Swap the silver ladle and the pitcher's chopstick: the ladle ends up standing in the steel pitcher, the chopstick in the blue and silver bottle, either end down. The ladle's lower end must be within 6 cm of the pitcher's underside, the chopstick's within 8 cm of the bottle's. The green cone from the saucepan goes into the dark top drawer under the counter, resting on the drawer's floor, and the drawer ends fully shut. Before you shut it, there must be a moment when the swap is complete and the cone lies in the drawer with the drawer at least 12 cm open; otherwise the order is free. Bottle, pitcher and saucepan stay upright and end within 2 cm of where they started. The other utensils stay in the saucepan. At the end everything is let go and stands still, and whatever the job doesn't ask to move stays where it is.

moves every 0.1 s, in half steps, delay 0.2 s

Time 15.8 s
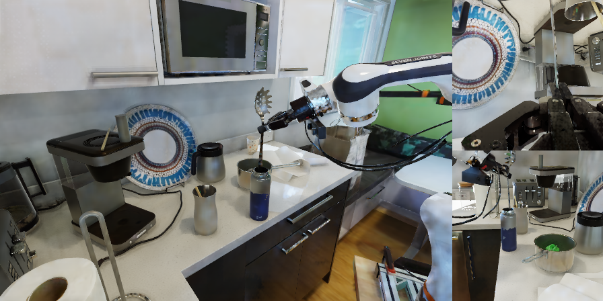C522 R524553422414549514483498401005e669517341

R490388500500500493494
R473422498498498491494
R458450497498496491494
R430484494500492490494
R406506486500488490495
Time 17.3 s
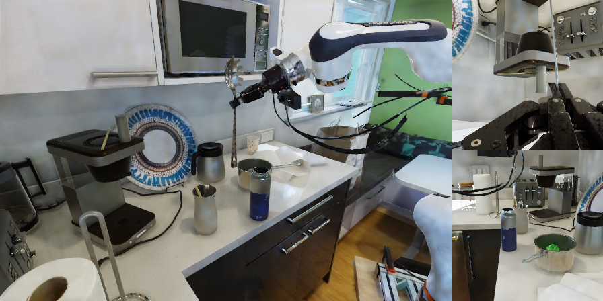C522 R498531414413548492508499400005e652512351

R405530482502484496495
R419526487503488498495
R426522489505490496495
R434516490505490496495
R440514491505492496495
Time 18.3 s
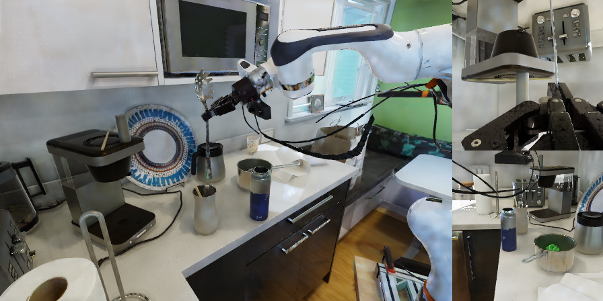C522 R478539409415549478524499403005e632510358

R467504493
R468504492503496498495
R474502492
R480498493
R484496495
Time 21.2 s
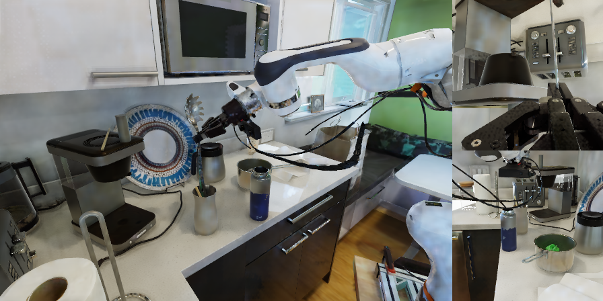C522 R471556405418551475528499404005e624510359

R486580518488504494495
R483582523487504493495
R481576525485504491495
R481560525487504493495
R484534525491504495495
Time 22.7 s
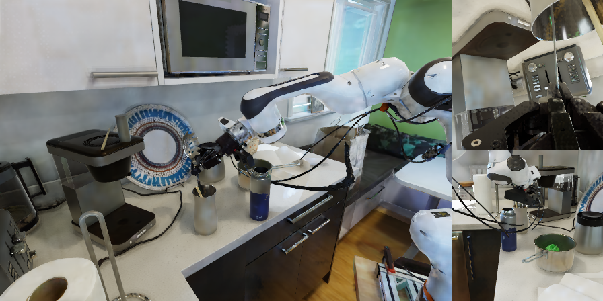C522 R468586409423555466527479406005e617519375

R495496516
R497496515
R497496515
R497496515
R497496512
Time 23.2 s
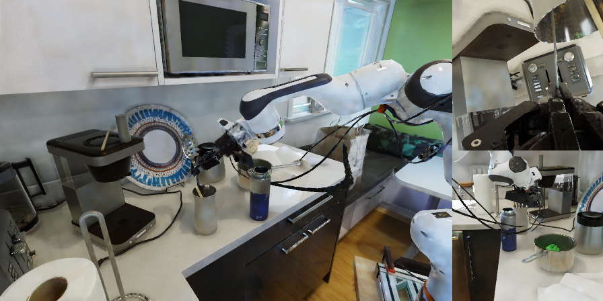C522 R467587410423554466526477406005e616521376

R497496510
R498496507
R500496503
hold
hold
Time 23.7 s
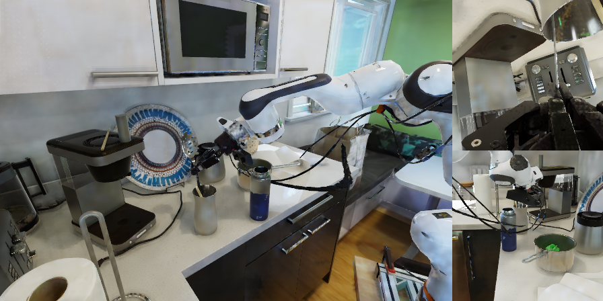C522 R467586412424556467525478406005e616521377

hold
hold
R501506504498500497537
R500512510494500495537
R499518516492500493535
R499524518490500493525
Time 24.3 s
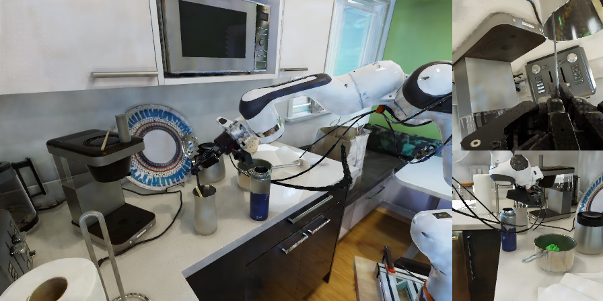C522 R467586412424556466525477406011e616521377

R497526520488500494516
R497524520487500493507
R521504527491500495500
R544484534
R552472528502504496490
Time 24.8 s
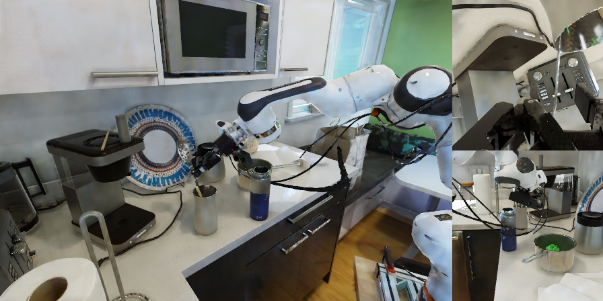C522 R468590415427557463524470408041e614524379

R557468519510506493490
R545474486520512487492
R534484459530516480500
R527500436539522472500
R524512429544528466500
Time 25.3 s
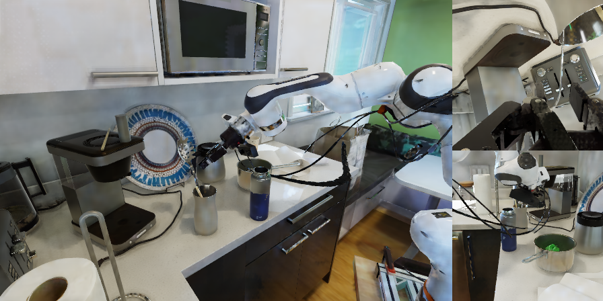C522 R473584420427558465522471407031e617521377

R528524431548532463500
R532532440549534462500
R539540452551536461500
R543546464552538460500
R545548470555540460500
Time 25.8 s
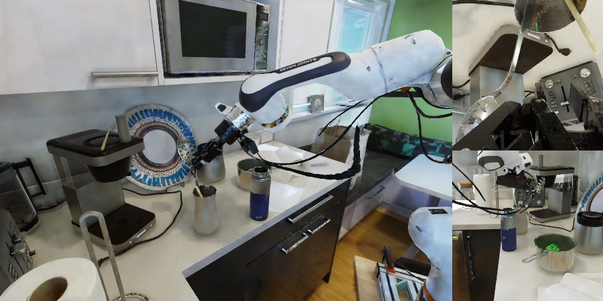C522 R471578406431570483512487402031e613510355

R546538475554540461500
R545530496542532473500
R544524501537530476500
R545524506533528480500
R545524506528526481500
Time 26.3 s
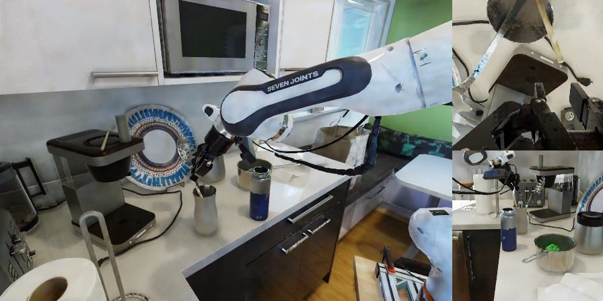C522 R471580392446583516495516401031e598511311

R543526513521520484500
R542526515521520484500
R542526518517518487500
R539526518517518487500
R538524516516516488500
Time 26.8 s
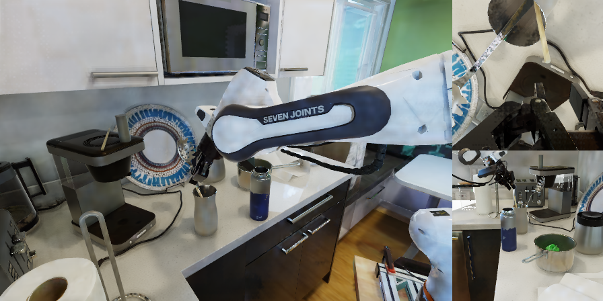C522 R471579387455583532488530405031e594518294

R537524515516516488500
R537524515516516488500
R535524519513516487500
R534522524508514491500
R533522530505510494500
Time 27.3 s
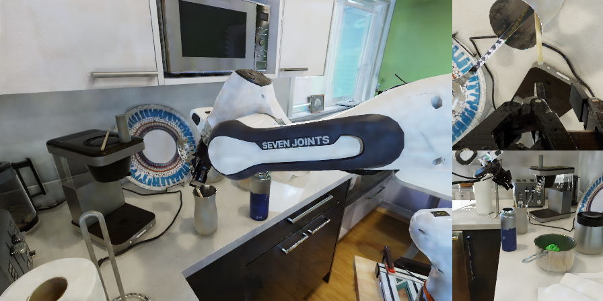C522 R472579384460582540486537408031e593523287

R530520532504508495500
R530522532502508496500
R530522532501508494500
R526522530502506496500
R518518524500506497500
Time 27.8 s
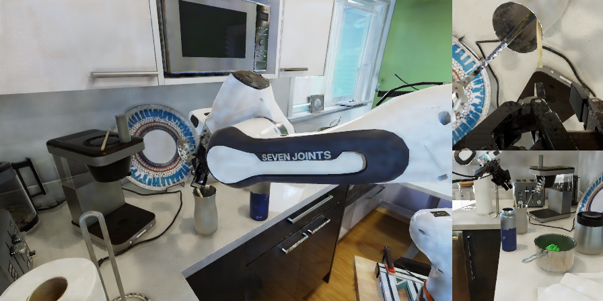C522 R473580384463582544484541410031e592526284

R510510513
R501504504
hold
R495500496
R496500498
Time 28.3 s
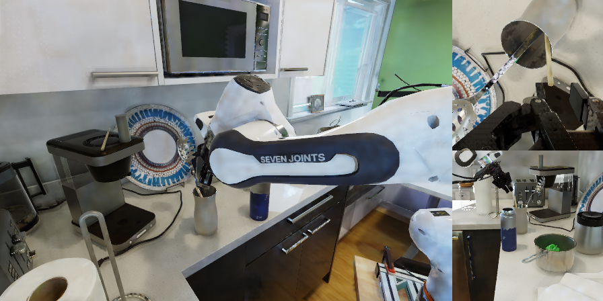C522 R477582388466583545482541411031e591526284

R496500498
R496500498
R496500498
R496500498
R496500498
R496500498
R489520509499500498500
R483534518498500497500
R481544525496500495500
R481530522
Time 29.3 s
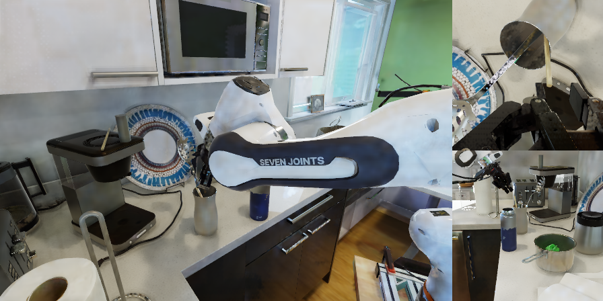C522 R477583387466583545482542411031e591527283

R482522519
R481516515494498499500
R481516512494498499500
R483516511493498500500
R485514509493498500500
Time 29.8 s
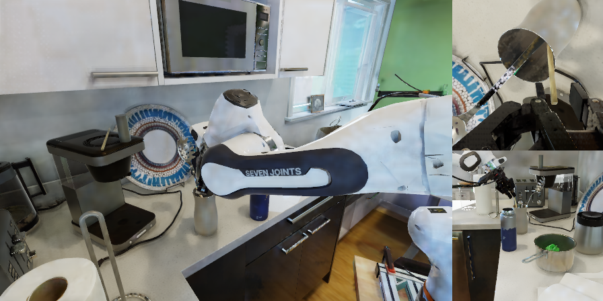C522 R475590391470584546482542411031e586528286

R486514508494498499500
R485512507
R485514507
R488508504
R490504503
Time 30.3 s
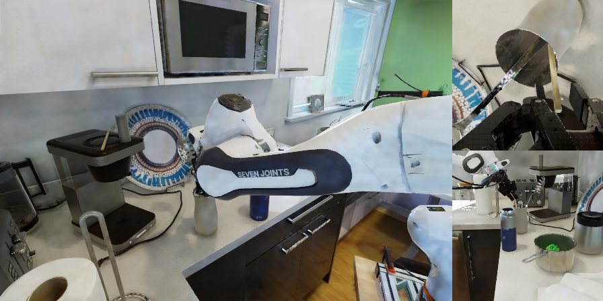C522 R474594393471585544482541410031e583528288

R491500502
R493498500
R493498500
R494500499
R496500501
hold
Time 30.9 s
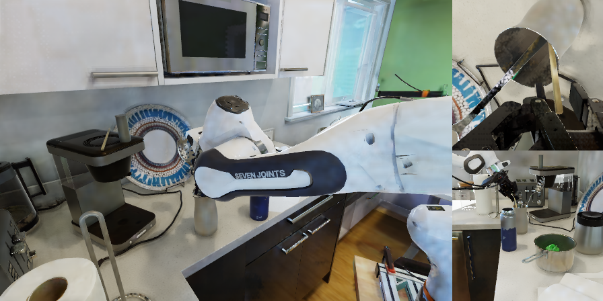C522 R473594394471585544482541410031e582529289

hold
hold
hold
hold
hold
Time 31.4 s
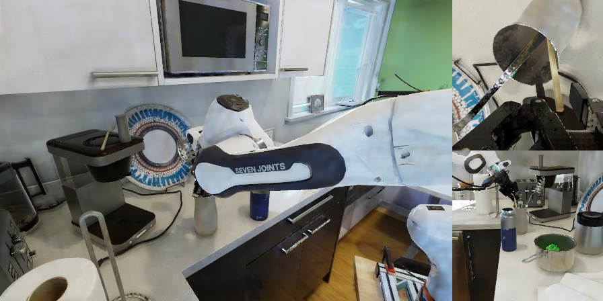C522 R472594394470585542482539410031e582527291

hold
hold
hold
R501500502500500500468
R501500502500500500468
R501500502500500500471
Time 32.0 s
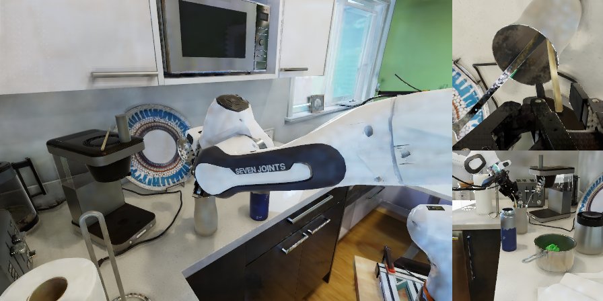C522 R472594394470586542483539410030e582527291

R501500502500500500481
R501500502500500500491
R501500502500500500493
R501500502500500500493
R500500500500500500493
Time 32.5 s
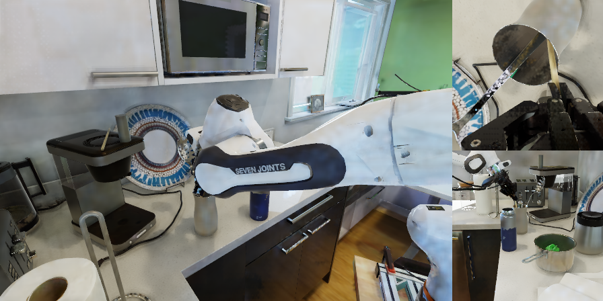C522 R472594394470585542483539410006e582527291

R502500499
R502500499
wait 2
R498468494
R493434488
R491404482
R492390473
R494384472493502500493
R498384474490504503493
R503372485482504506493
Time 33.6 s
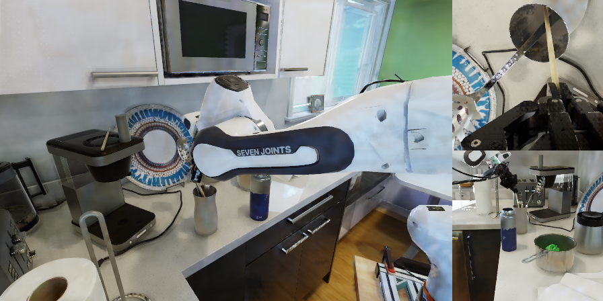C522 R470582394469585544484541410006e584526292

R507360492475504510493
R510358500470502513493
R511360501467502516493
R523380510468504514493
R534398514470506513493
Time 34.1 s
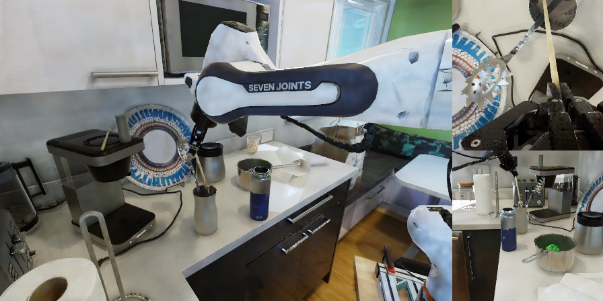C522 R471558395465586537481533407006e588520297

R547424519473510511493
R556442520476512508493
R558454516479514509493
R561460511479516509493
R562462508480518510493
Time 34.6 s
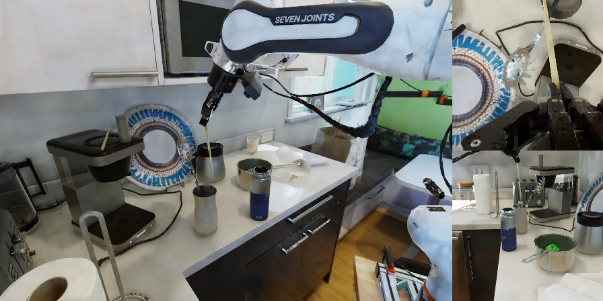C522 R480541404459587527474518405006e594513308

R563466510480518510493
R544476499483514511493
R549484498485518509493
R554486499486524508493
R568486503486530508493
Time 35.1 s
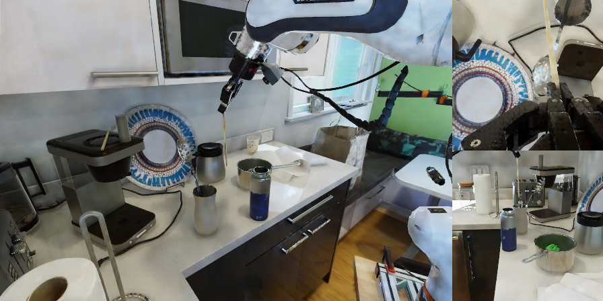C522 R493534413457587525464509407006e598511310

R576488504490538507493
R582492502492544506493
R567496492495540504493
R564500488498540504493
R560502486500540503493
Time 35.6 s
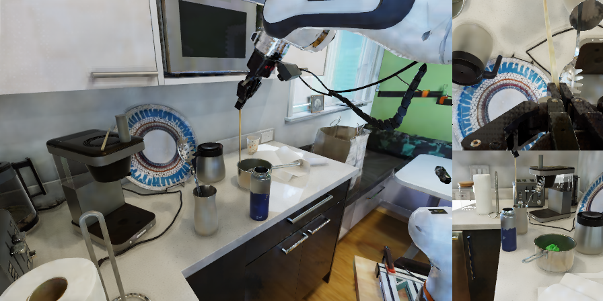C522 R508533420459587527447501415006e600511307

R559502488500538503493
R541498484500530503493
R533494484501526504493
R530494487501524504493
R529492488501522504493
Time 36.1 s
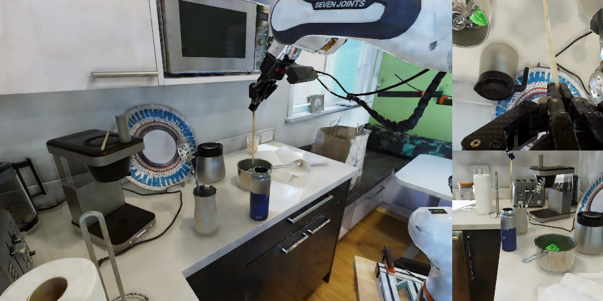C522 R518535423465587534432501427006e598514301

R524492489501520504493
R520490487501518504493
R517490487502518503493
R515488486502516503493
R515488486502516503493
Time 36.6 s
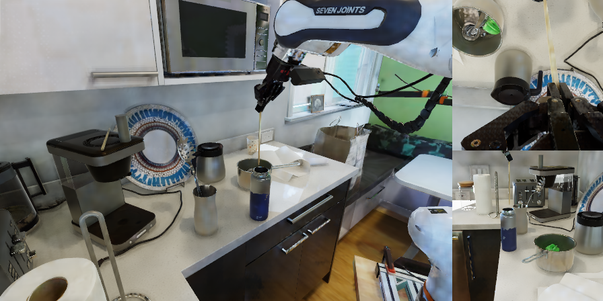C522 R524536424468587537425501434006e597516298

R512488486501514504493
R508488484501512504493
R502488483501510504493
R499486483501508504493
R498486481501506504493
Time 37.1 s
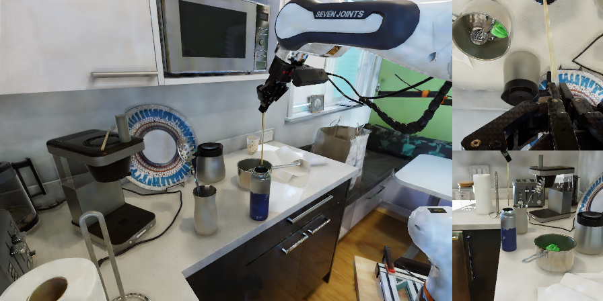C522 R527537425471587539422501438006e596517296

R498486481502506503493
R497488482
R498492484
R499498488
R500500493
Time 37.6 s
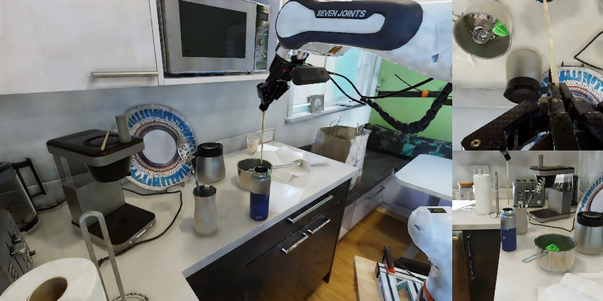C522 R527535424471587541420501440006e595518294

hold
hold
hold
hold
R496500501
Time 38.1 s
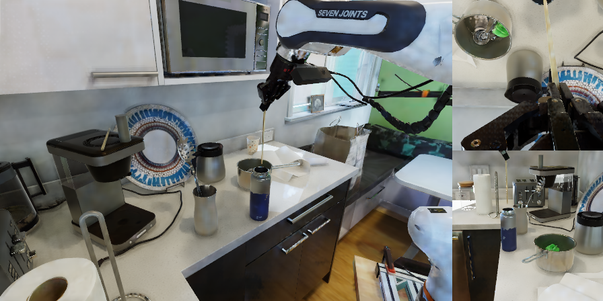C522 R527535422471586541419501441006e595519293

R496500501
R496530501
R497560500
R498556501
R498570507
R499578508509498498493
R500562510509498498493
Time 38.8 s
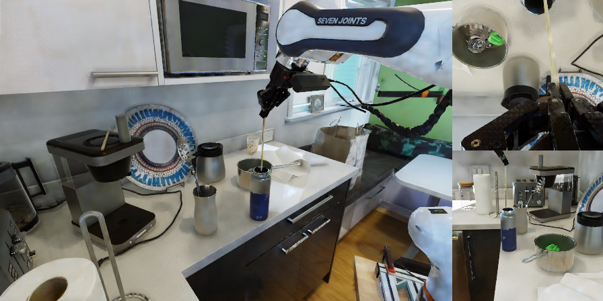C522 R527541421470588538419498441006e595519292

R503570510509500495493
R504574512508500494493
R503568513506500495493
R502578516506500495493
R503584518506500495493
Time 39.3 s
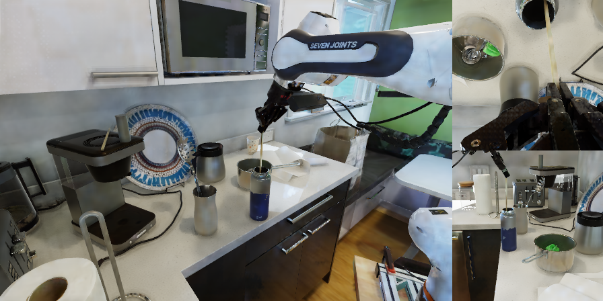C522 R526553421470588537420498441006e595520290

R503576518506498495493
R503582518506498495493
R503578520506498495493
R503576520505500496493
R504554522505500496493
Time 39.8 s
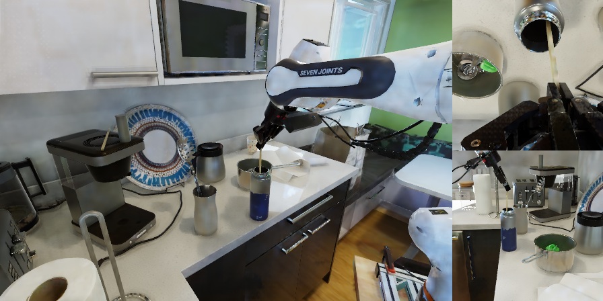C522 R525569421472589536419498441006e594521289

R504546525
R505538526
R504538528505498496493
R505536526
R504532528
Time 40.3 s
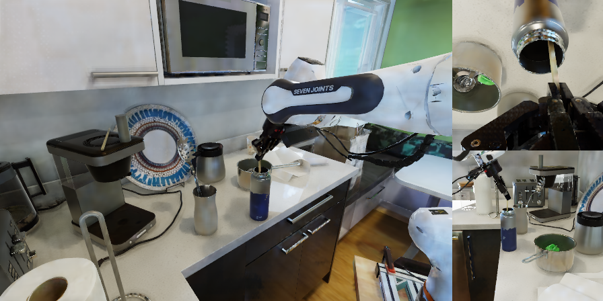C522 R525579421473590536419499441006e593521290

R504528528
R505526526
R505524526
R505524526504498499493
R505518526
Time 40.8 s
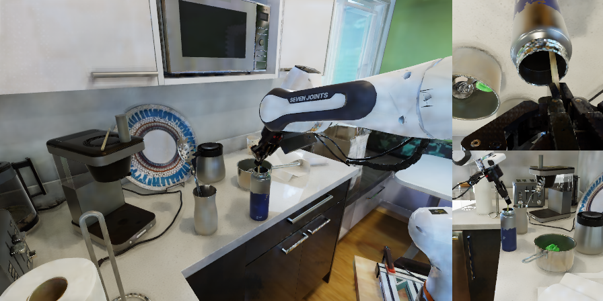C522 R524584421474590535419499441006e592521291

R508514527
R508508527
R507506525
R507506525506498498493
R507506525506498498493
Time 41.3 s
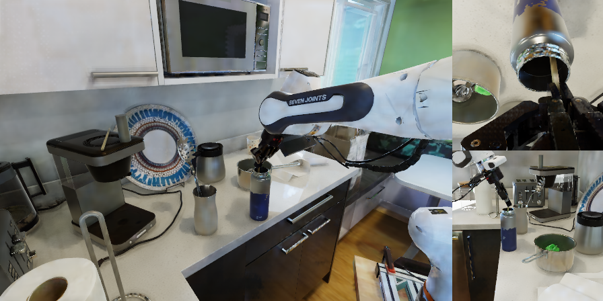C522 R524586421474590534419499441006e592521291

R506506521
R504504515
R500502507
hold
hold
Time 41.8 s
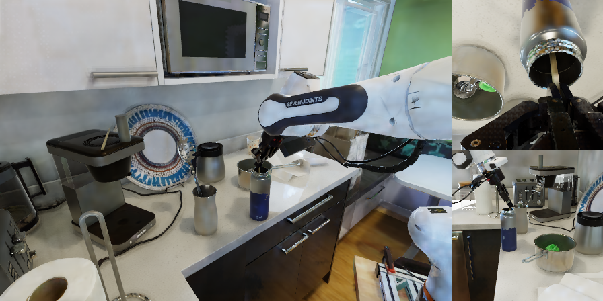C522 R525587425474590536420501440006e591521293

hold
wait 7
R499498498500502500527
R499498498500502500527
R499498498500502500526
R499498498500502500517
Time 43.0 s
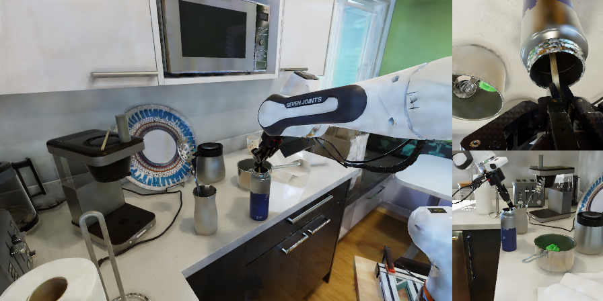C522 R525587425474589536420501440012e591521293

R500498497500502500508
hold
hold
hold
hold
hold
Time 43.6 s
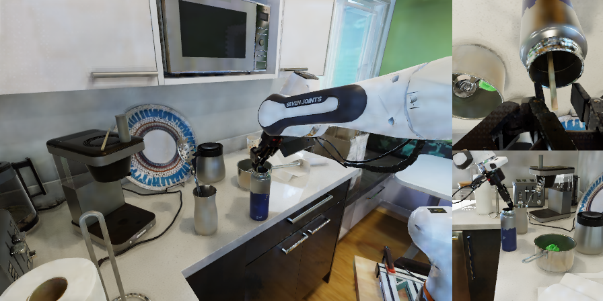C522 R525587425474589537420501440033e591521293

hold
hold
R510472487
R520444477
R529426485497502500500
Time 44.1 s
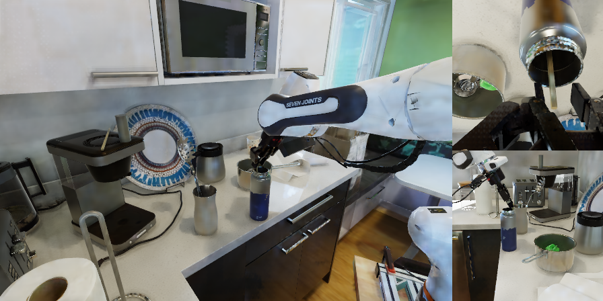C522 R525586425474589537419501441033e591521292

R537422499497504500500
R545432529494506499500
R551444554493510500500
R550456562492510499500
R551460572490510500500
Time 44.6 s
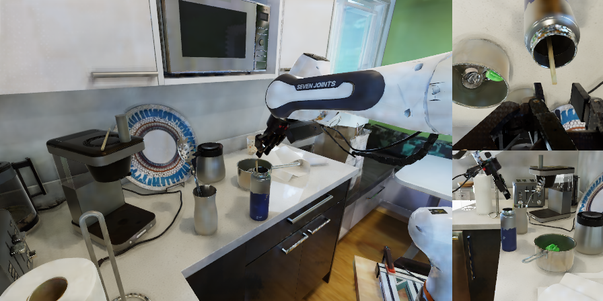C522 R529575424473589537418499443033e592522290

R550460578487510503500
R549458581485510504500
R538464566487508503500
R543474565482508506500
R550482565477512510500
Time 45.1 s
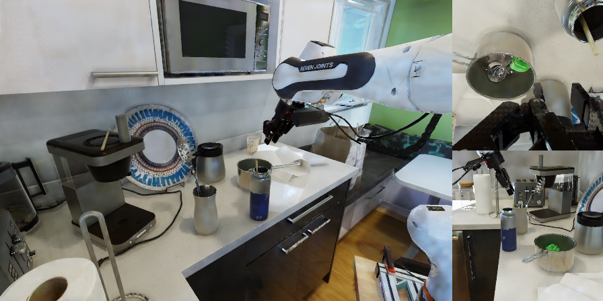C522 R537568435474590536414496449033e591519297

R551488559479510511500
R561504556472512516500
R567518552469514522500
R555520541472510519500
R553532533468510524500
